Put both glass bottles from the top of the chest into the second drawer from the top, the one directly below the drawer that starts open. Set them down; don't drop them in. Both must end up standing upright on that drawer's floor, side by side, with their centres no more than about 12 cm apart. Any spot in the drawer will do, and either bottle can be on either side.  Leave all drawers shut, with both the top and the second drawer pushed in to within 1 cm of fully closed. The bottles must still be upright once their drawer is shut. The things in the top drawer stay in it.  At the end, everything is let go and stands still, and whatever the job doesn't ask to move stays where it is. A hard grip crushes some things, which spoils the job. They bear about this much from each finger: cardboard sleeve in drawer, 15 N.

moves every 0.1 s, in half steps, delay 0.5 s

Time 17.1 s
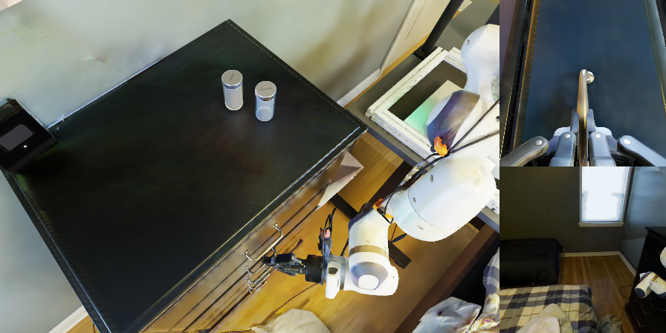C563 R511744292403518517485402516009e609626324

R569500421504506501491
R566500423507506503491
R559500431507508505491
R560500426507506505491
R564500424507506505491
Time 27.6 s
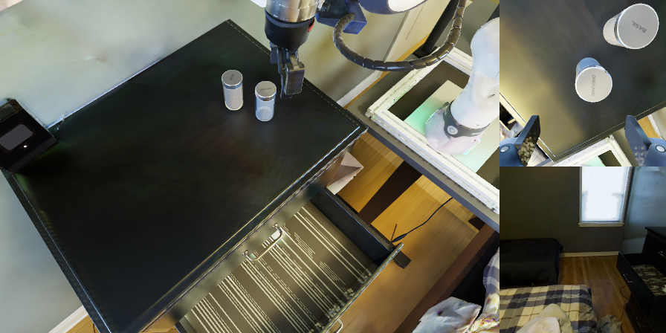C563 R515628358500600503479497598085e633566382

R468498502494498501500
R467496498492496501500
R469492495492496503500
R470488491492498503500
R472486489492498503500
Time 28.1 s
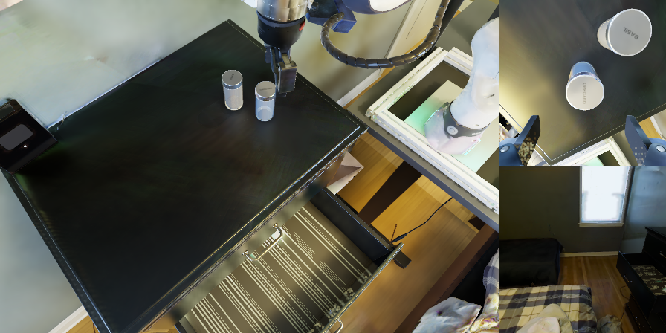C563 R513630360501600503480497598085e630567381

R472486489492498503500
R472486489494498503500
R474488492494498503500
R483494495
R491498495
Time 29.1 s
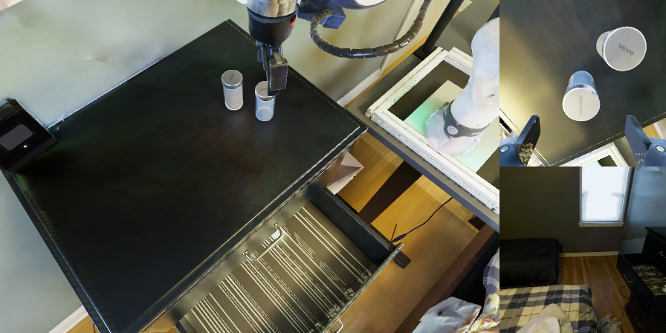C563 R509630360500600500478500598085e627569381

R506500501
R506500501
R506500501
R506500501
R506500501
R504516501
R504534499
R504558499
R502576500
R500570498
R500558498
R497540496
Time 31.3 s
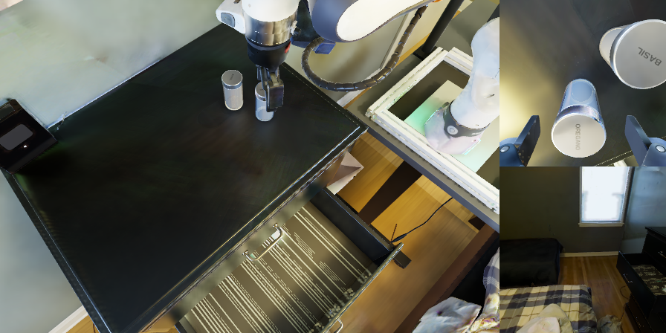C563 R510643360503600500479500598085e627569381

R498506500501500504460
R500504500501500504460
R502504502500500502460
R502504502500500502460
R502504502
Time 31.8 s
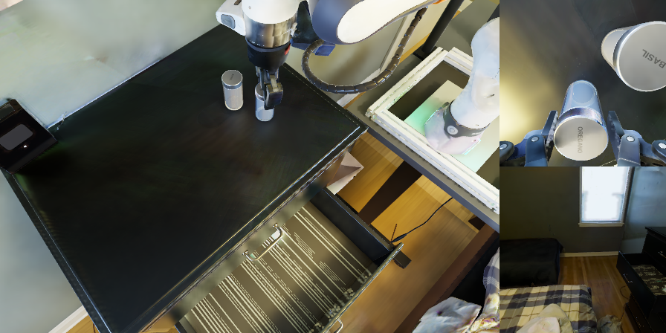C563 R509644360502600500478500598045e627569381

R502504502
R502504502
R502504502
R502494502
R502484502
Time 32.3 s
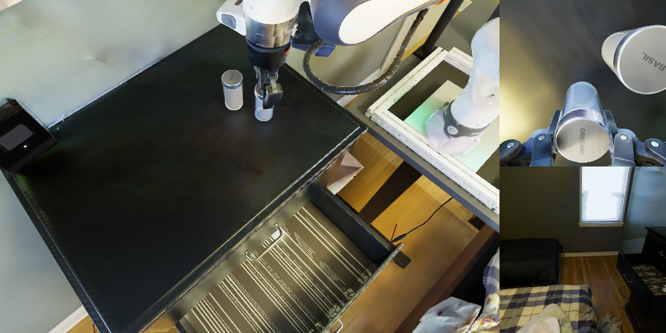C563 R509644360500600500478501598045e627569381

R502460502
R502434502
R502426502
R498422502
R496438503
R494456503
R494468503
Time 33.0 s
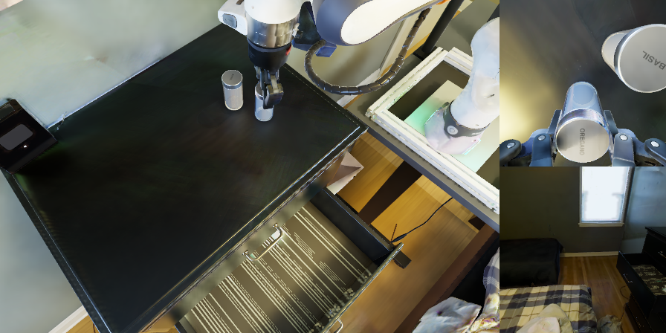C563 R509644360500600499478501598045e628568381

R494474503
R492478501
R490482500
R487492498
R489498498
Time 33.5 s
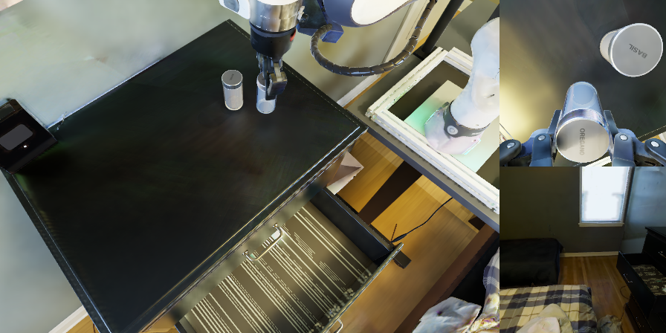C563 R510636360499600499478501598045e629568381

R494504499
R496504501
hold
hold
R502496500
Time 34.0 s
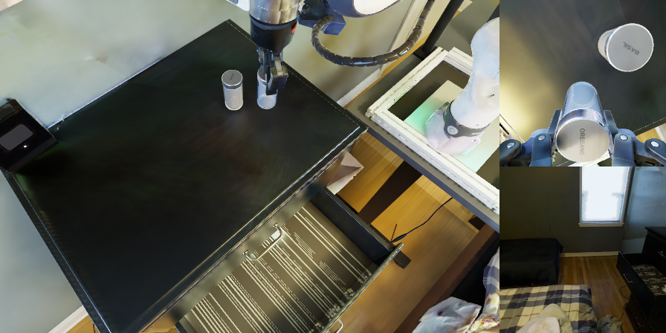C563 R510633360500600500478500598045e628568381

R504498499
R504498499
R504500499
R504500499
R504500499
R504500499
R518498485
R534498472500498500490
R552496450500494500490
R570496437500492500490
R581498431500492500490
R568500449
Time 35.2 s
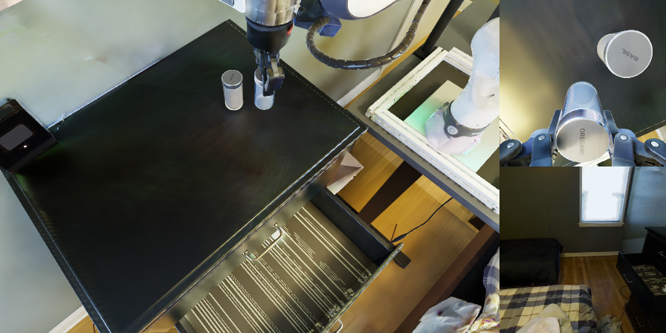C563 R509633360500600500478500598045e627569381

R571502453500494502490
R571502453500494502490
R577504444500492502490
R563504452498494502490
R564504450498494502490
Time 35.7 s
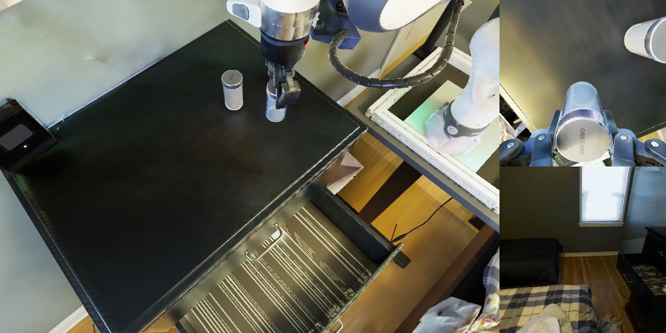C563 R516632350501600500475500597045e632567380

R564504448499494504490
R571504441499492504490
R556504451499494504490
R558506449499494504490
R560508449499494504490
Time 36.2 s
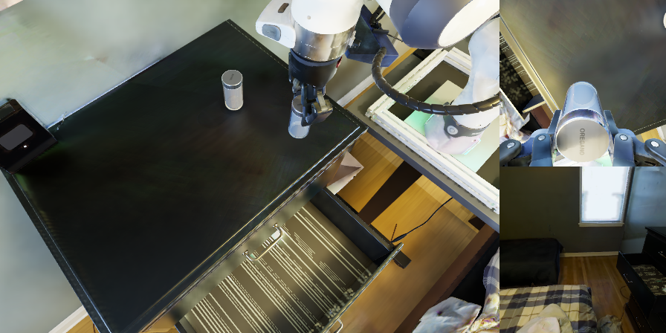C563 R527631340502600500471500596045e639565381

R566510439499492504490
R554510452499494506490
R556516449499492506490
R558522447499492506490
R563530440499492504490
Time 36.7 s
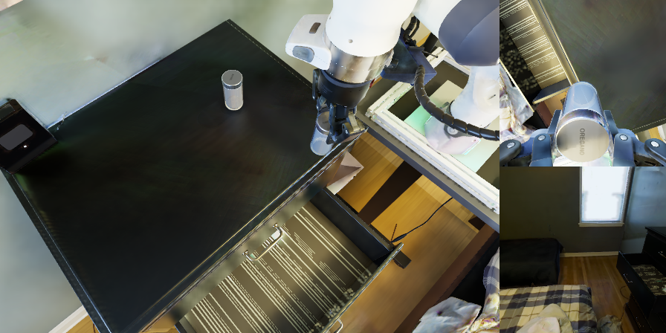C563 R538631330502600500468500595045e644564382

R550526452499494504490
R549538455497492505490
R549548455497492505490
R554560452497490505490
R546550461497492505490
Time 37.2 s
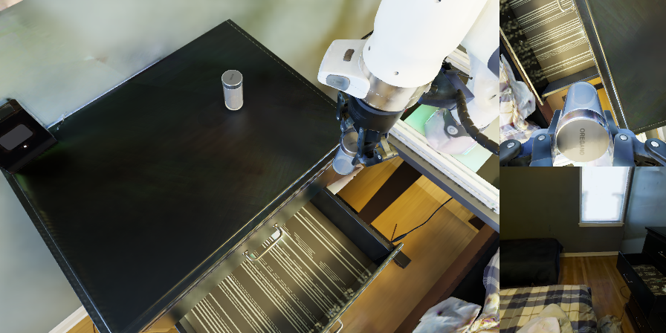C563 R548632319502600501463500593045e648563383

R540560464497492505490
R535570469497492505490
R536582471496490503490
R531568478496492503490
R523574482496492503490
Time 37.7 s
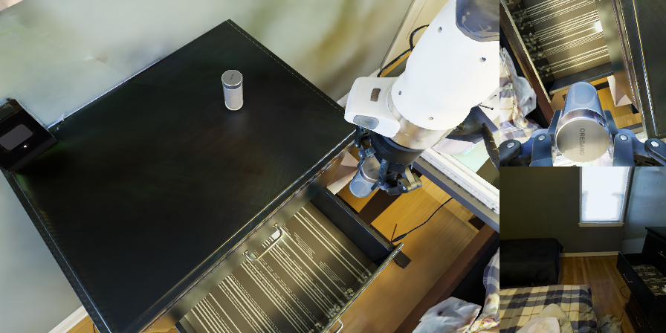C563 R557639310502600502458499591045e650563382

R517582483494492503490
R513596483494492503490
R512582486496492503490
R508586490496490501490
R505590491496490501490
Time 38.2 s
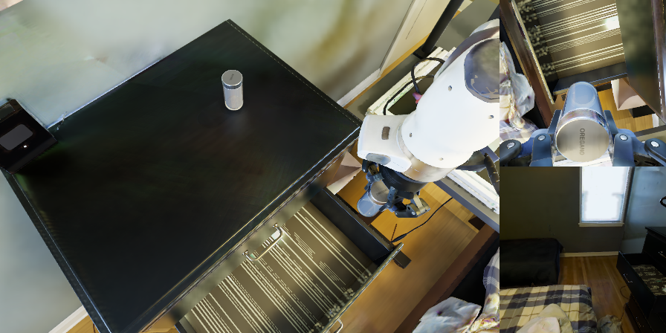C563 R563650305502600502453499588045e651563382

R503598493496488503490
R503580493496490503490
R503584495498488502490
R501588496498488502490
R499598496498486502490
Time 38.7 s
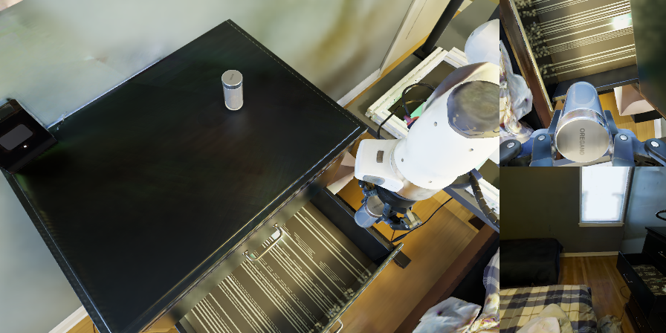C563 R565664303501600501451499587045e649563380

R500582498498488502490
R500586498498490500490
R500588498496490503490
R500596498496492503490
R502580500498492502490
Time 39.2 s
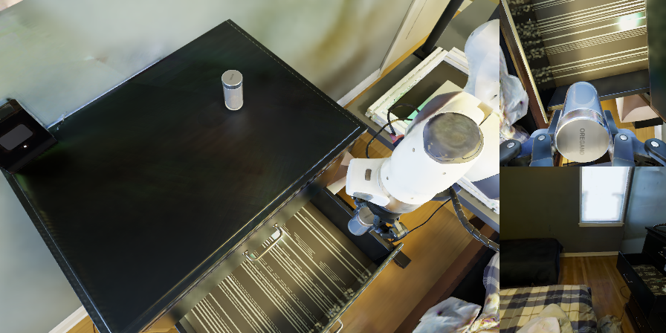C563 R565679303501600501448499586045e645564377

R502584500498492502490
R500586498498494502490
R500596498496494503490
R500580500
R500584500
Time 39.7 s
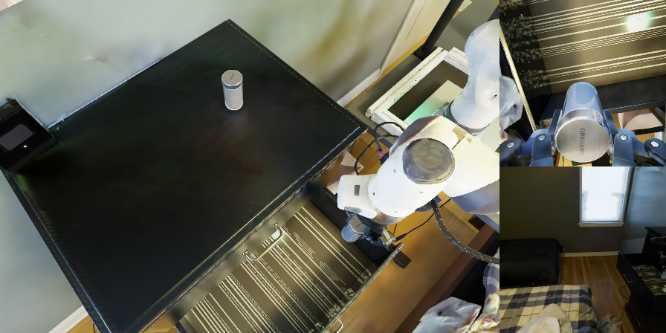C563 R565694303501600501446500584045e639566372

R498588502
R498596502
R499580504
R499584504
R498586502
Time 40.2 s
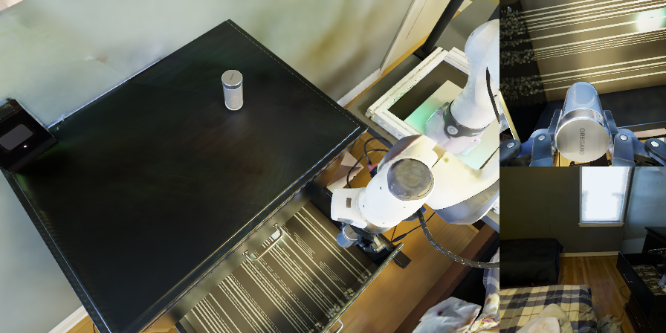C563 R565709302501600501444500583045e631570366

R498590500
R498578498
R495572497
R493562493
R491554494
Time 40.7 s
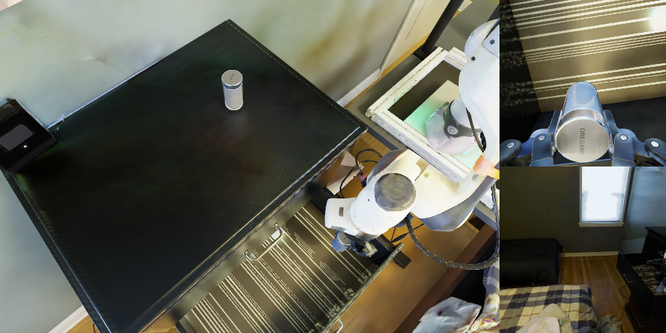C563 R565723303501600501443500582045e623575360

R491548494
R491538494
R493532493
R493528495
R493526495
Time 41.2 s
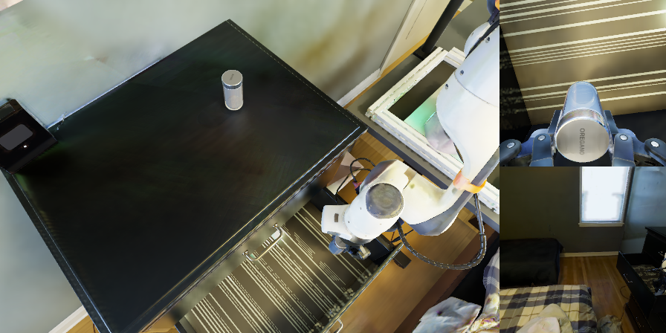C563 R566736303501600501443500582045e617582355

R493520497
R493520497
R493522497
R495522497
R495520497
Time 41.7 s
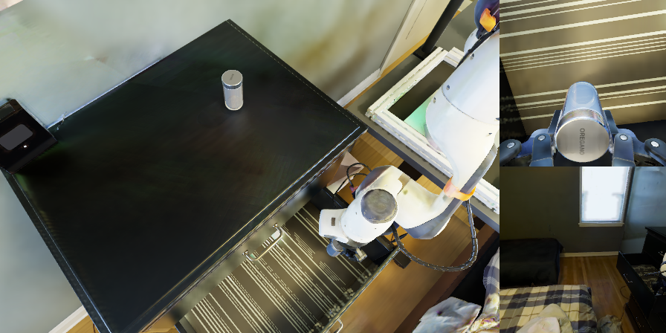C563 R566742303501600501443500582045e614585352

R495514497
R495512497
R495512497
R495512497
R496512499
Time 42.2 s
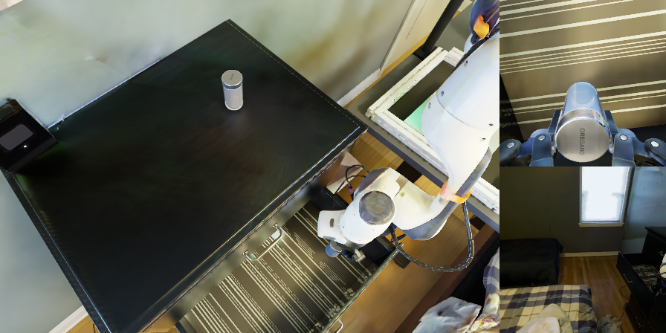C563 R566745303501600501443500582045e613587351

R498512498
R500512500
R500512502
R503512504
R503510504
R503510504
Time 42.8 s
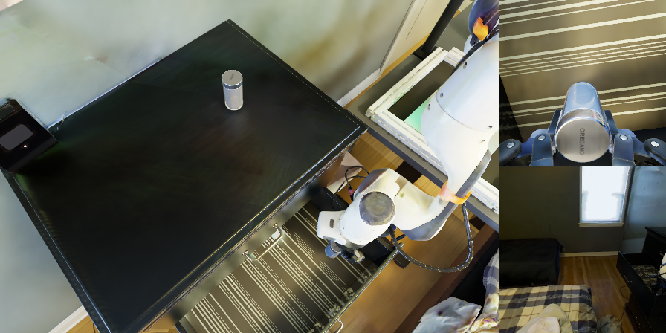C563 R565745302500600500443500582045e612587350

R503510504
R503510504502500498526
R503510504502500498526
R503510504502500498526
R502508502500500500519
R498498498500500500510
R498488498
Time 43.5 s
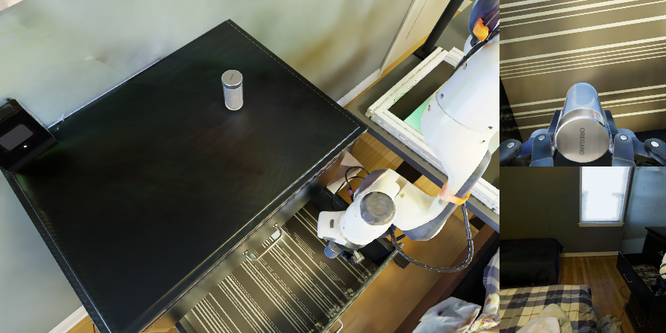C563 R565745302500600500443500582045e612588350

R498486498
R500486500
R505488503
R505488503
R507490505
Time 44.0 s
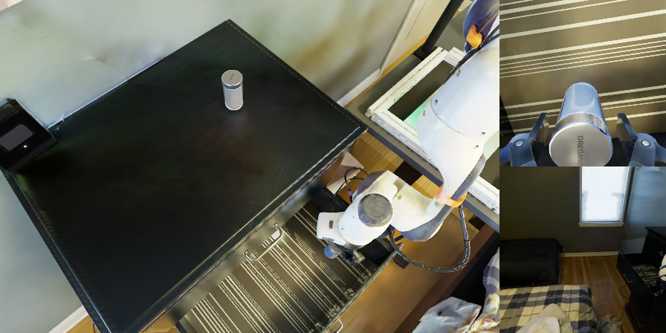C563 R565748303500600500443500582070e611590349

R507492505
R507494505
R507476505
R507460505
R507416503
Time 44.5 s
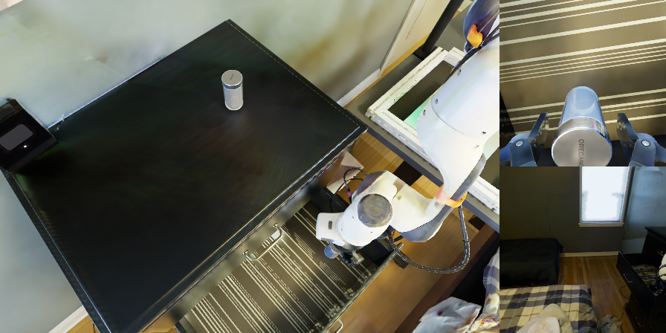C563 R564747302500600500443500582070e611589349

R507380503
R509352503
R513338504
R515336505
R517338505
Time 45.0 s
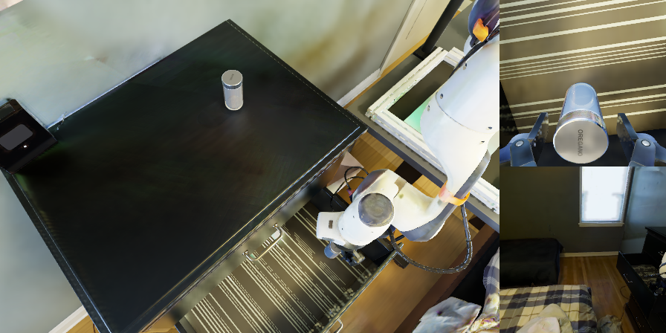C563 R564744302500600501443499582070e614586351

R515344505
R513348506495498497500
R511350504493498497500
R508352501493496497500
R505350495493496497500
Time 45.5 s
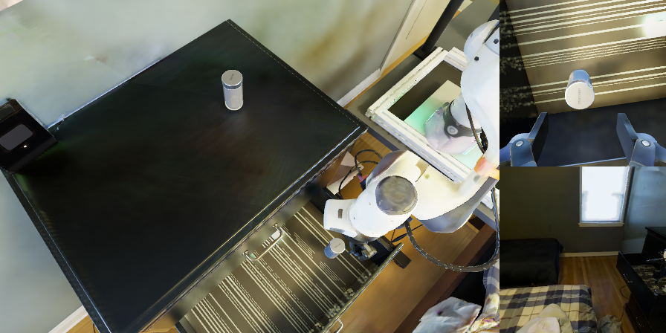C563 R563717302499600502444497583070e626574361

R503350491495496497500
R498350488495496497500
R496350487495494497500
R488352490495494495500
R481354493495494495500
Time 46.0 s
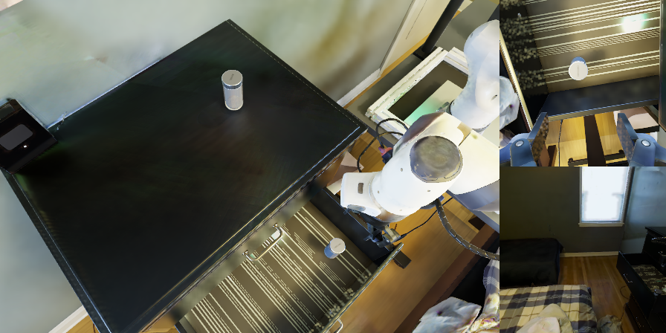C563 R565685304499600502445497584070e643565375

R464358504493494495500
R449362513493494495500
R432376528493494495500
R418386539495494495500
R414414540495494495514
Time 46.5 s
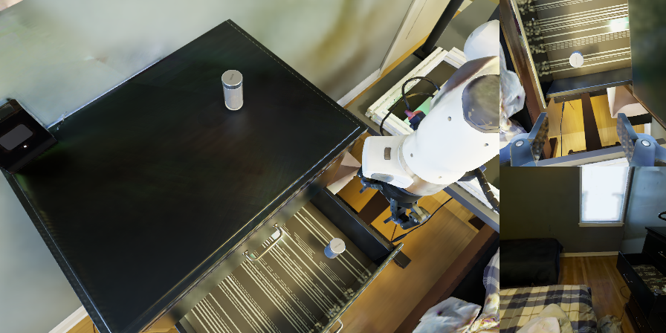C563 R566655306498600503445496584070e652563383

R411438538495494495514
R410458532495492495512
R427480513497492494500
R423488514497492494500
R418492517497492496500
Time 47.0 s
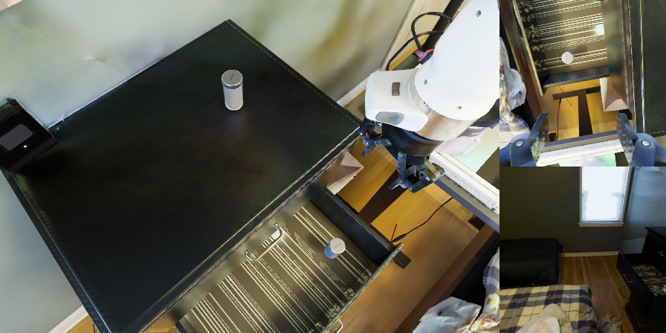C563 R558632314498600502446497584072e654563386

R408490529497492496500
R422494520497492496500
R417498523497492496500
R413502526497492496500
R404504533496492499500
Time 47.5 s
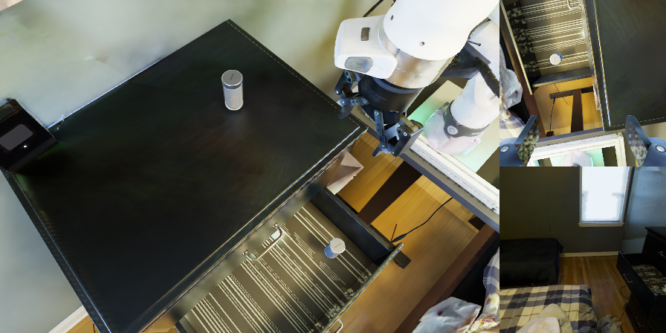C563 R548624324499600502446498584085e651563385

R419506523496492499500
R415508525495492497500
R413508526495492497500
R404508533495492497500
R416510521495492497500
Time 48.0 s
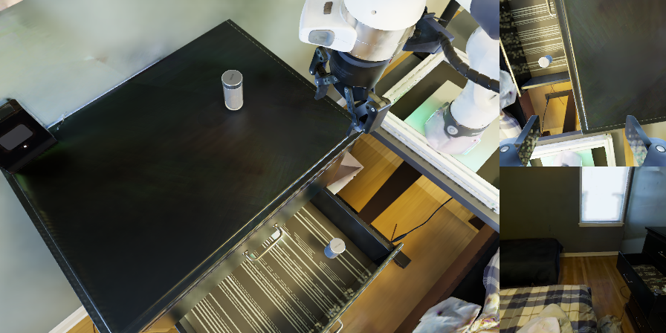C563 R537622333499600502446498584085e645563384

R413510524495492497500
R409510526496492499500
R400510534494492499500
R415512523494492499500
R411512528494492499500
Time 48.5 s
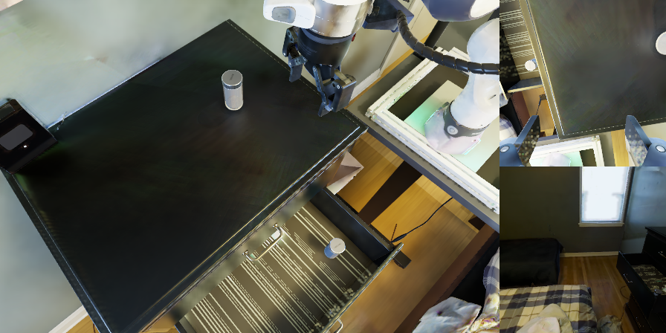C563 R526621343499600502446498584085e639565382

R408512531496492499500
R399512538496492499500
R411512526496492499500
R411522526496492499500
R415528523496492499500
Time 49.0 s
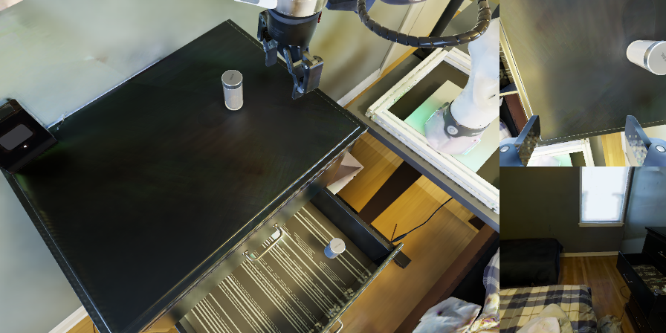C563 R516622352499600502446498584085e631567380

R419530523494492499500
R423530522494492499500
R430528518494492501500
R441522508496492501500
R448524503496490501500
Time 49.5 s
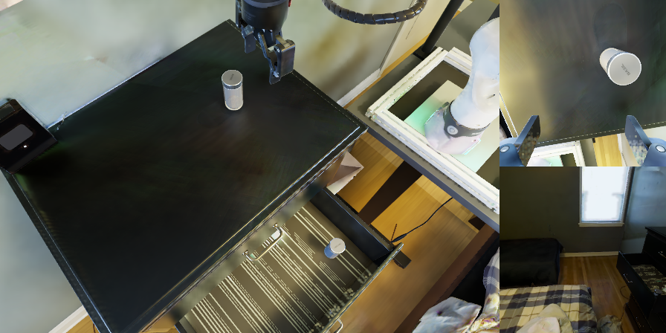C563 R505622361500600503447498585085e622571379

R451524500494490501500
R453526500494492501500
R454528504494492501500
R454530504494492501500
R454530504494492501500
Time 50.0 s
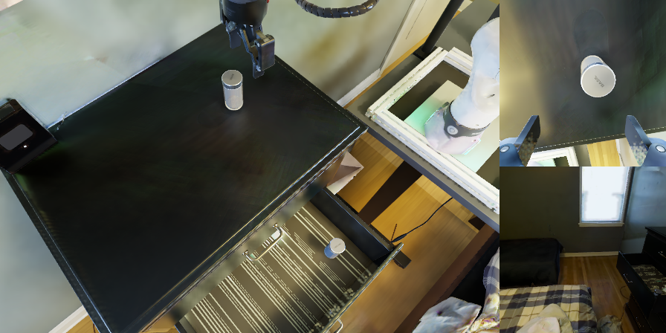C563 R499625366500600503447498585085e616575378

R455528500494492501500
R459524497494492501500
R460520495494492503500
R462518492494492503500
R464516494494492503500
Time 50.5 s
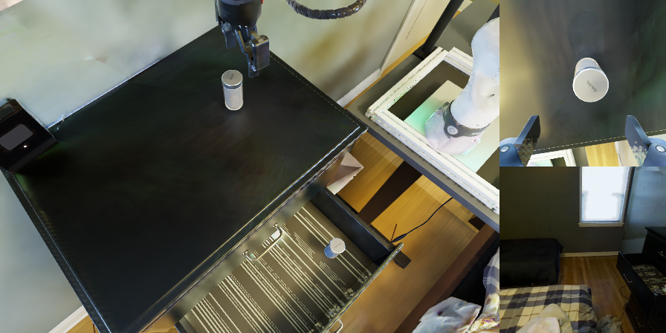C563 R497627368501600503446498584085e614576378

R464516494494492503500
R467516496494494503500
R471514497
R481508497
R491500497
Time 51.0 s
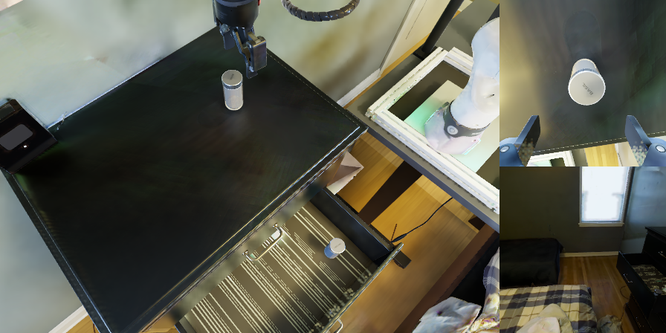C563 R496628368501600503446499584085e612577378

R499496496
R504494497
R506496499
R506498499
R506500499
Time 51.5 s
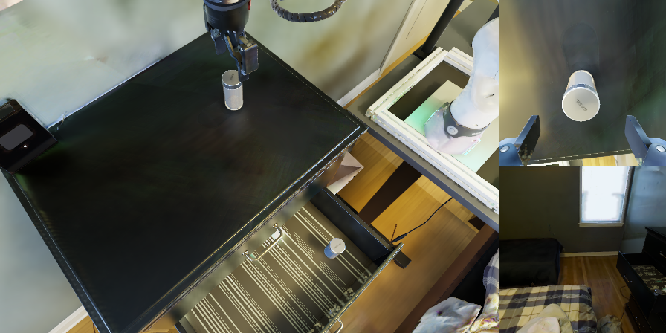C563 R491631368501600500443500582085e609579378

R506500499
R506500499
R506500499
R506500499
R506500499
R506514499
R506530499
R506552499
R506568499
R508566499
R510558498
R512540498
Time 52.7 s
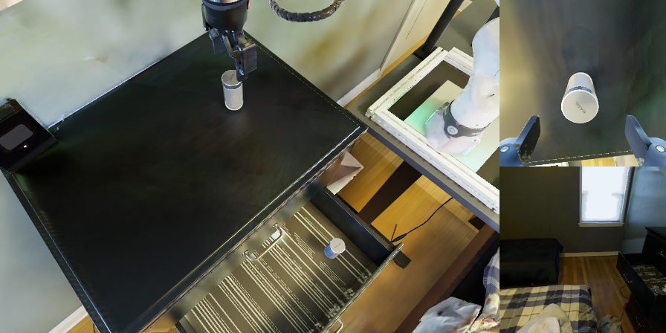C563 R491630368500600500443500582085e609580378

R512526498
R510516498
R510510498
R508508499
R508506499
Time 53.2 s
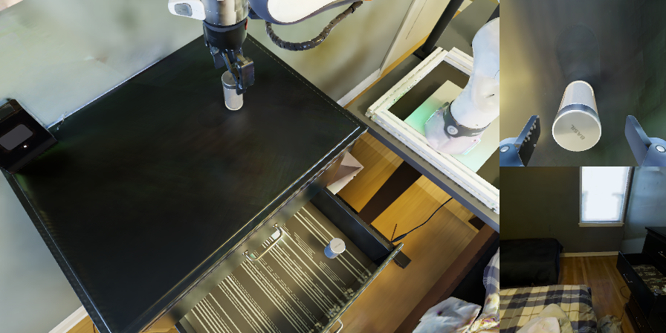C563 R490641368501600500444501583085e609579378

R506506499502500500460
R506504499502500500460
R506504499502500502460
R506502499502500502460
R506502499502500502460
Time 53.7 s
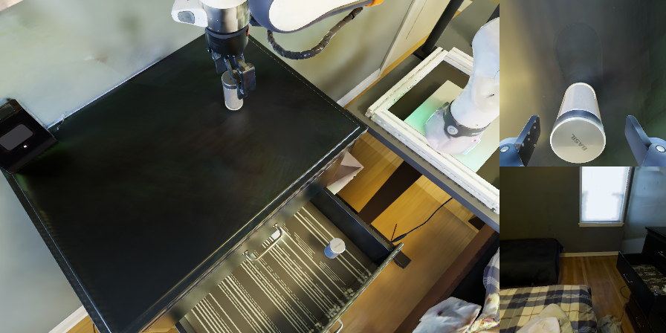C563 R491644368501600499444501583085e610578378

R504502501502500500460
R503502504502500500460
R501502504502500500460
R501502504502500500460
R501502504
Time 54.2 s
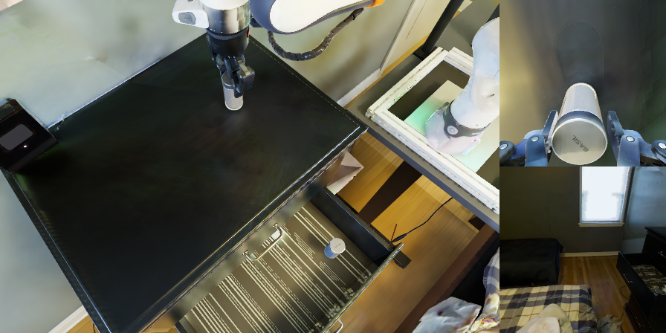C563 R491645367500600499443501582045e610578378

R501502504
R501502504
R501500504
R501490504
R500480502
R500456502
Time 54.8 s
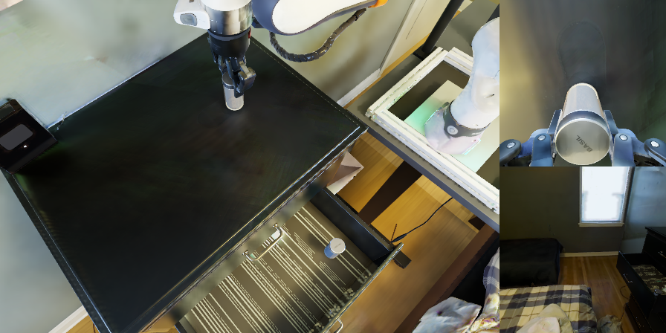C563 R491645367500600499443501582044e611578378

R500432500
R500426500
R496428499
R496450499
R493470497
R493482497
R494488499
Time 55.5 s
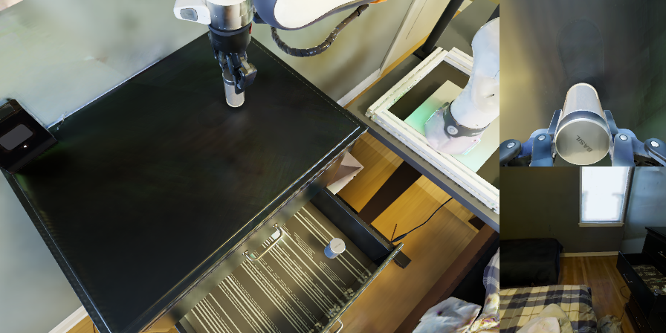C563 R492641368500600500443500582044e611578378

R492488499
R492488499
R489488498
R486490499
R486492499
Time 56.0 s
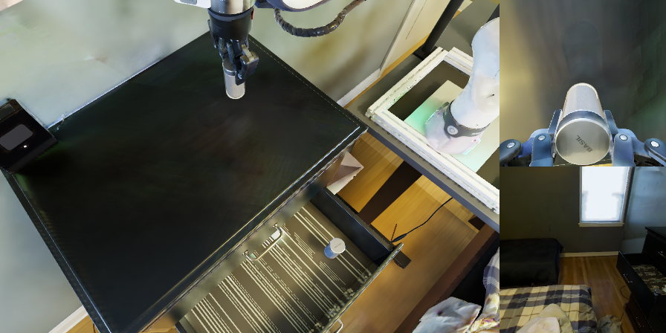C563 R492635368500600500443500582044e611577378

R489494498
R494496499
R497498496
hold
R503498495
